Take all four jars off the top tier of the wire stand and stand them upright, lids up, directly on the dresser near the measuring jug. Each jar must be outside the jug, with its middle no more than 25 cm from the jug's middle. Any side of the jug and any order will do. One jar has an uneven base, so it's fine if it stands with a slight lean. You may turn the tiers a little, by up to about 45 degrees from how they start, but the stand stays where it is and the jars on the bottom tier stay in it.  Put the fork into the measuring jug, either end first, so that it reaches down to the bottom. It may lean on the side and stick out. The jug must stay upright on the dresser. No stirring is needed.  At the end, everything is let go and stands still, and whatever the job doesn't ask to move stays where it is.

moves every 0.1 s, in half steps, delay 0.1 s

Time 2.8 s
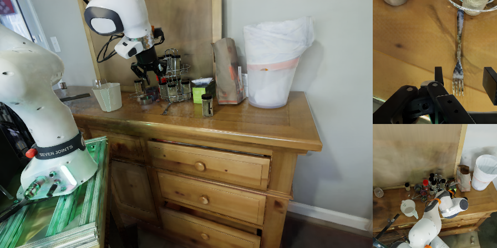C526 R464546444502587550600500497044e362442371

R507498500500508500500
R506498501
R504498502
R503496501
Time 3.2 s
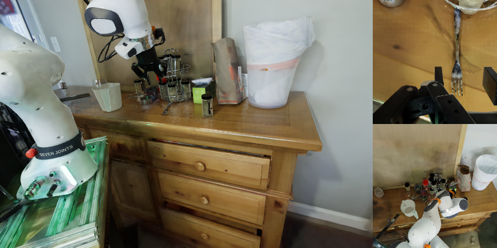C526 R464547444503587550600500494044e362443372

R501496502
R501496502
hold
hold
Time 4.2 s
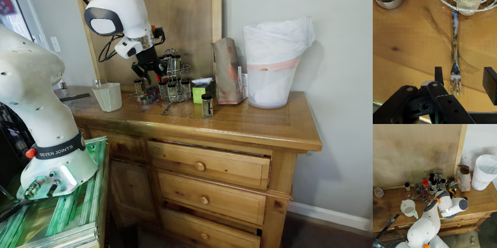C526 R465547445505586550600499492044e364442373

R508610495498500501500
R509634492
R507646493
R506628494498496504500
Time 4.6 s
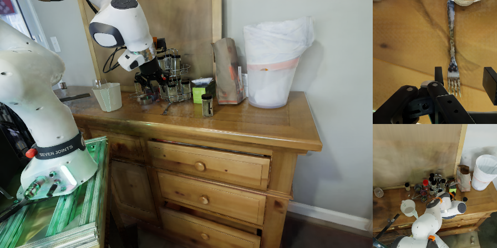C526 R467562444507586550599498489044e376437376

R504606500498496504500
R503568505499494503500
R504538510498494501500
R505520508500494500500
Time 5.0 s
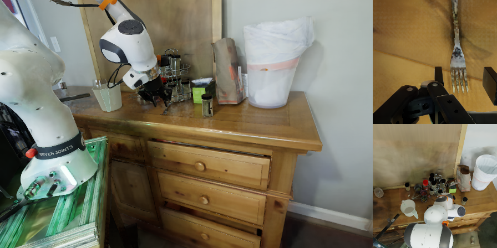C526 R466572443505587550599501489044e389434379

R505510504501494497500
R503508501501494497500
R502508499499494498500
R501508497
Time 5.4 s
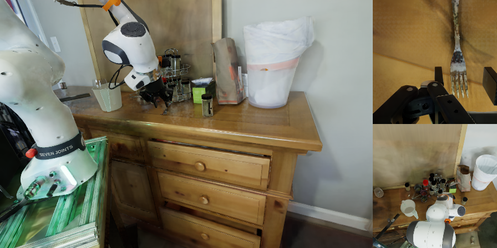C526 R467572444505586550600500490044e392434380

R502506499
R502504499
hold
hold
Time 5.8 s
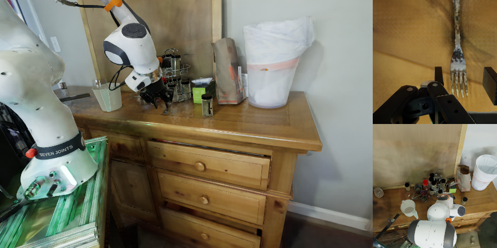C526 R467573444504587550600500491044e393434380

hold
hold
hold
hold
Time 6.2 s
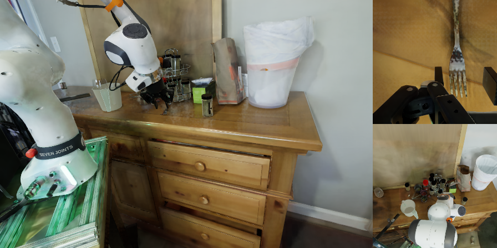C526 R467573444504587550600500492044e394434380

hold
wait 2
R497520499
R496538498
R496552500
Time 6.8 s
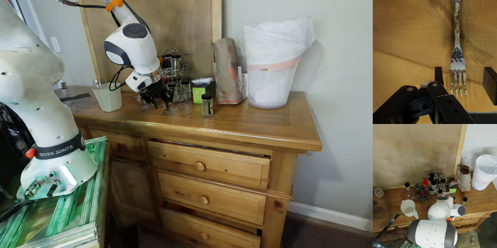C526 R467574444504587549600500492044e396434380

R497558502
R499546506
R501532509
R504518510502500499463
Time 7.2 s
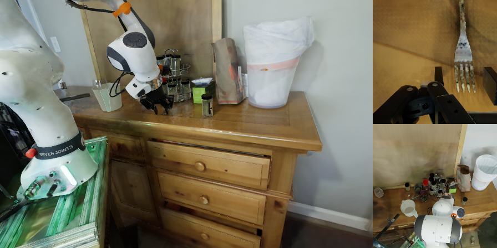C526 R466581443503587549600501492044e403434382

R505508508503500498463
R504504507503500498467
R503502505503500498476
R502502503503500498485
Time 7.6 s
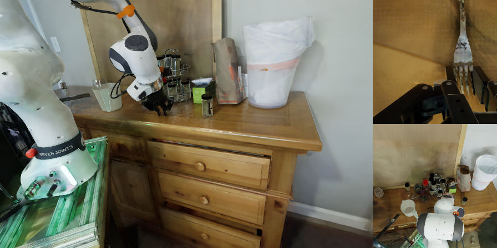C526 R467582443504587549600501492021e406434383

R502502503502500499487
R501500483502500499487
R497496462500500500487
R495484439
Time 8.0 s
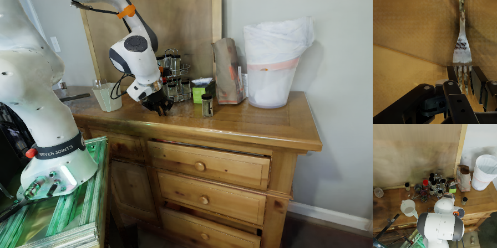C526 R467582443504587550600500491021e405434382

R489474422
R482430429
R478388445
R460358478497482492490
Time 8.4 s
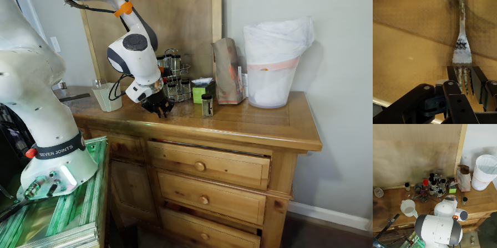C526 R468578435503587550600501493021e395434380

R441348499495464484490
R424360510491446475490
R416376512489438471490
R416392512488432470490
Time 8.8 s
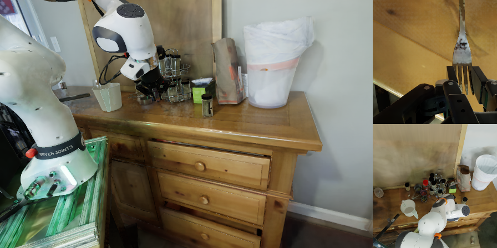C526 R463557439500587549598490519021e370439373

R419404510486428471490
R425414512486424471490
R431420517488420472490
R434428520488418472490
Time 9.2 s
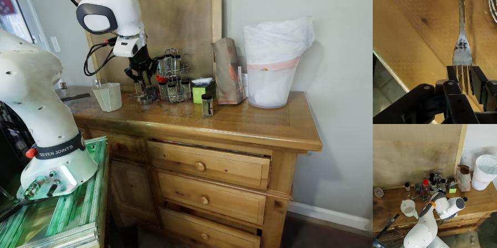C526 R453544444497590543581477554021e354447366

R436432521488416472490e467530462
R436438521488416472490e475524464
R436442521486416471490
R434448522484418470490
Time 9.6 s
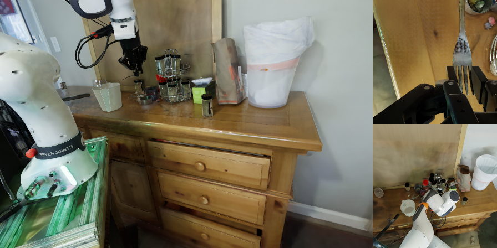C526 R445534449494593537547470583021e351450360

R432454523483418468490
R430456524483418468490
R432460523483416468490
R431462526483416468490
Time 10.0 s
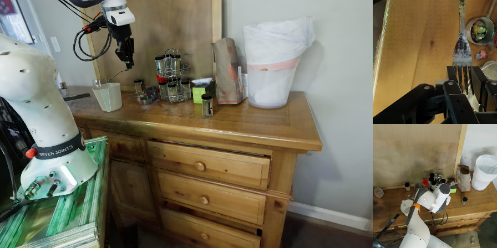C526 R436527456496595530503470595021e351451356

R430464527483418468490
R427466531483418468490
R425470535483418468490
R420474542481418469490
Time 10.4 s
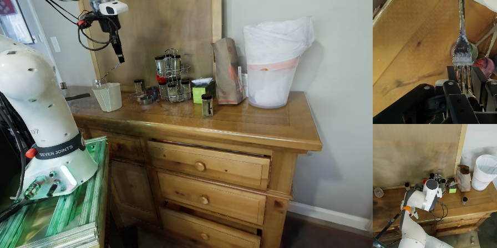C526 R426522463502597525459478588021e353451351

R416476547481420469490
R416478550482426471490
R418478554483432473490
R436480545487448480490
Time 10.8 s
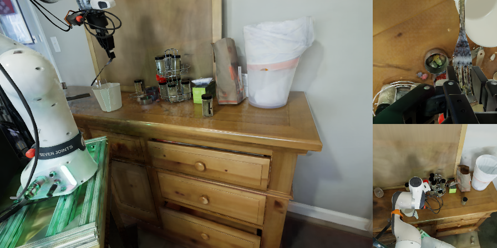C526 R412518472507598521425492566021e355449350

R452484537489462483490
R479490520494480490490
R497494507495490492490
R508498497496496493490
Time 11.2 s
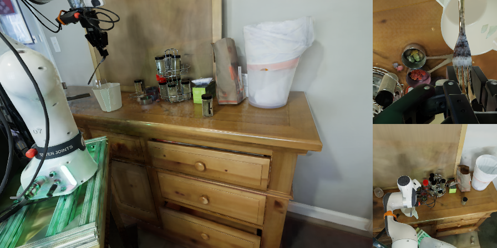C526 R404516477509598520416497553021e357448351

R510498494497498495490
R511498491497500495490
R511498491497502495490
R508496490
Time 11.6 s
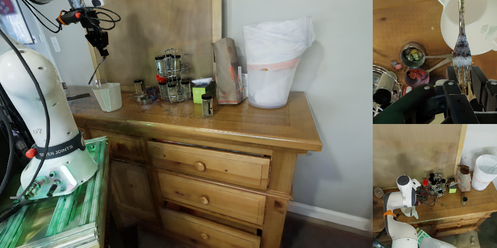C526 R405517477510598519415499553021e358447352

R505496492
R501496494
R500498496
R498498497
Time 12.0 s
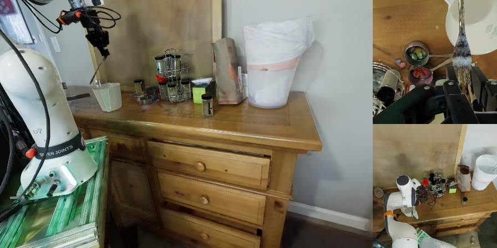C526 R406516477511598518415500552020e358447352

R498500497
R498500497
R498500497
hold
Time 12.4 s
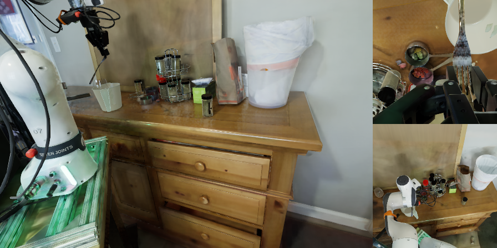C526 R406516477511598518416500554020e358447351

hold
hold
hold
hold
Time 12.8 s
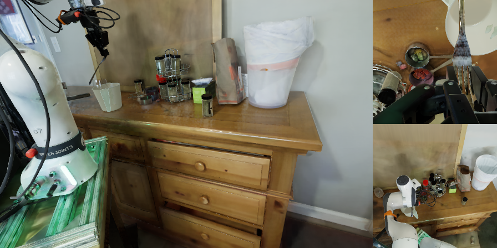C526 R405516477511598518416500554020e358447351

R494496518505496497490
R491494534510492494490
R483490567527484486490
R475490593540476477490
R467518603546472476490
R464550598546470476490
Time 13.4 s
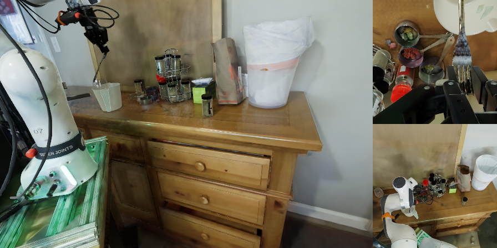C526 R402513488517592534412499547020e358447351

R474608556532478483490
R486652516517486489490
R498664489507492496490
R503658479503494498490
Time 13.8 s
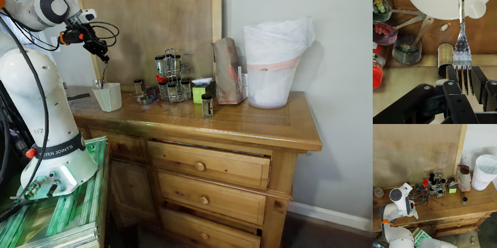C526 R396533493520587546408501540020e359446354

R506620482504496500490
R505588490
R510550496
R513526502
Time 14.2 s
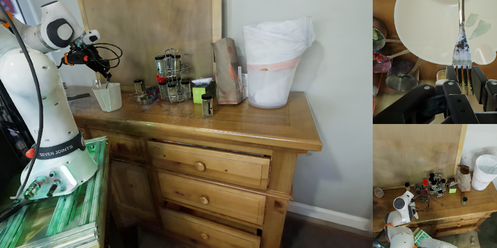C526 R395545491519587546407500538020e362444357

R514512503504500500530
R517508504505500497530
R515506502505500497529
R515506502505500497520
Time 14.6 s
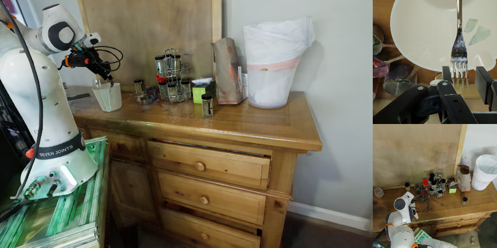C526 R395546491518586547407499538038e363443359

R512486493503500498512
R507464484
R517422475499500498514
R529388463497500499514
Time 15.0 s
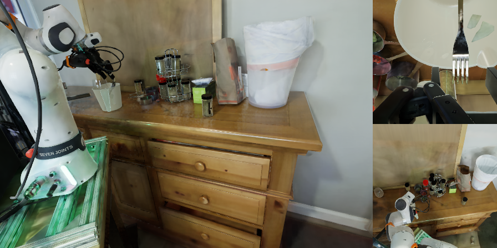C526 R397544491519586548408499539053e362444357

R572384472489502502511
R609394482484504505500
R640416493476506508500
R658432500471508511500
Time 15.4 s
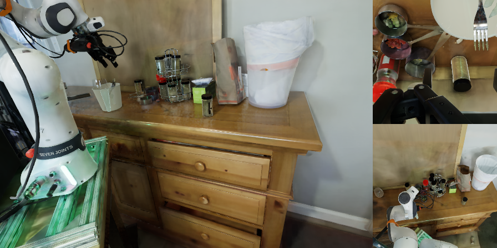C526 R410529488519588543409499542064e361445353

R663444509467508516500
R660450516465508519500
R658458519466508521500
R660462523466508521500
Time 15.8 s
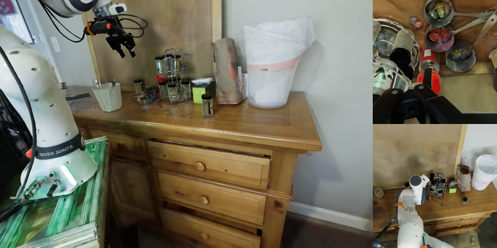C526 R438520488516595527413501548064e371439367

R657470522471506521500
R653476522474506519500
R626484521481504514500
R598490517484502512500
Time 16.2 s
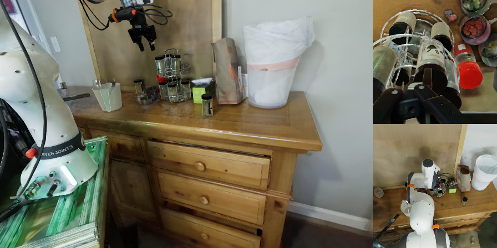C526 R458518489511598517414500551064e385435378

R554492511488502507500
R523492507490502504500
R504490500492502503500
R499490494493502500500
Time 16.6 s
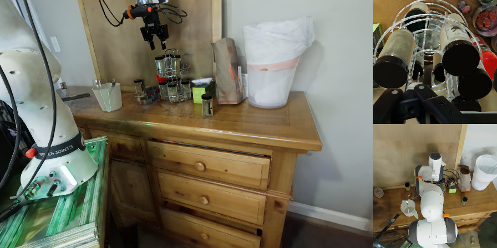C526 R465518492506599515414498551064e396434382

R497490492492504498500
R499492491492504498500
R500494493494504499500
R500496496
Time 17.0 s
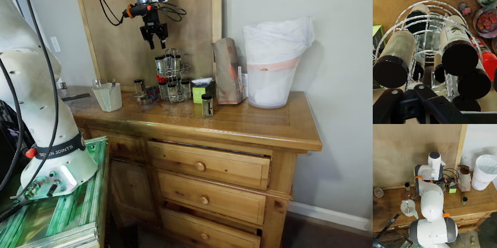C526 R465517491507599513414500552064e396434382

hold
hold
hold
hold
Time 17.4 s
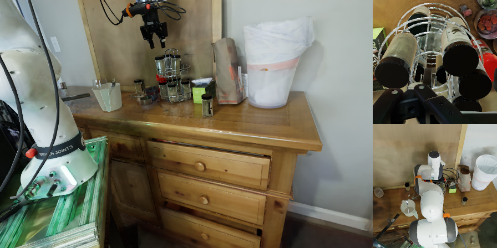C526 R465517491507599512415500552064e397434383

hold
R499510498491504508500
R499520494481510514500
R499544498479512515500
R500564507483510515500
R498570513490506511500
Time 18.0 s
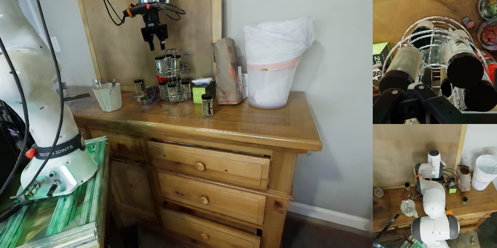C526 R465521489503600502418501557064e402434385

R497566511495502508500
R497542511
R497522511
R499510510505500497466
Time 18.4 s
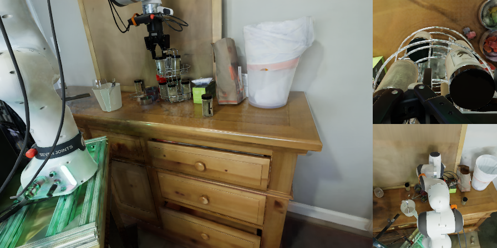C526 R465529489498600498418500558064e409435387

R498504508504500495466
R498502508504500495469
R499504506502500496478
R499504506503500498486
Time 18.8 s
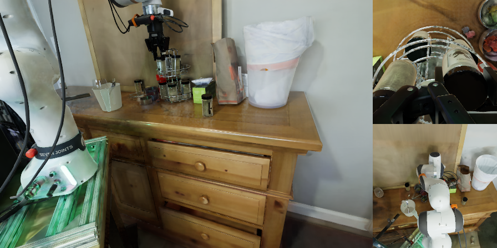C526 R465530489499600499418500558044e410435387

R499504506503500498486
R499480506503500498486
R499458503
R480422487
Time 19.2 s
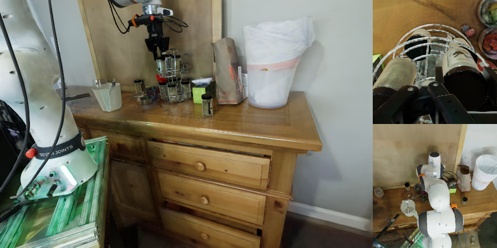C526 R465528490500600500418500558044e407435387

R459390469
R416410437500504500490
R381444407500506500490
R360492385499506498490
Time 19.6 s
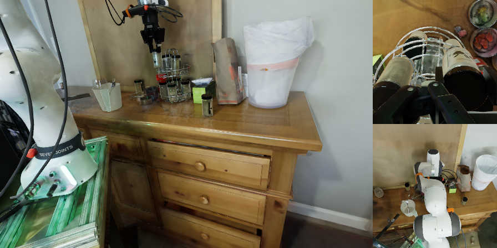C526 R457518487499600500420499560044e398435383

R351530371500508496490
R358556367500510496490
R366572369502512496490
R385594383504514495490
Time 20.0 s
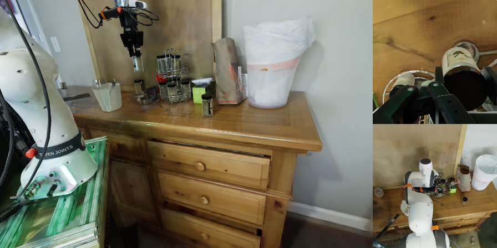C526 R434524472498600497423500564044e377437372

R401612397506514494490
R428638422507516496490
R450656442507516496490
R475654464507512496490
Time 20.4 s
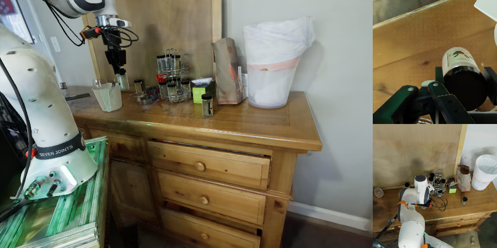C526 R420543460499600498427501568043e364442363

R489642479503510498490
R497606492503506501490
R497576502503504505490
R498542508503504505490
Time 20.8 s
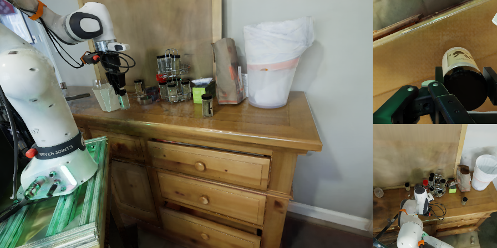C526 R419561456503600499429503570044e364442364

R497520511503504505490
R499508510503502505490
R498502508
R498500508
